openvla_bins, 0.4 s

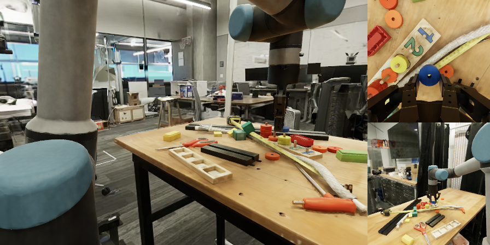R 264 2 580, 2 98 21, -46 19 -87, 33. Camera 218, -2 -98 -21

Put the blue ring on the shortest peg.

138 134 127 128 145 132 1
